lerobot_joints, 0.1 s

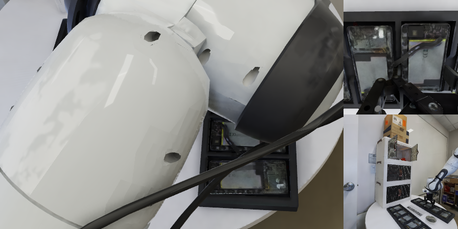R joints -41 56 19 -101 -33 151 -89, 581 -226 30, 1 1 -100, -100 3 -1, 71. Camera 0 -207 864, 53 14 -83, 8 -99 -12
{"j1.pos": -41.0, "j2.pos": 56.2, "j3.pos": 18.8, "j4.pos": -100.7, "j5.pos": -32.5, "j6.pos": 151.1, "j7.pos": -89.1, "grip.pos": 80}

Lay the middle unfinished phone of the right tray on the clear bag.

{"j1.pos": -39.8, "j2.pos": 50.3, "j3.pos": 19.4, "j4.pos": -104.4, "j5.pos": -29.7, "j6.pos": 148.3, "j7.pos": -82.9, "grip.pos": 55}
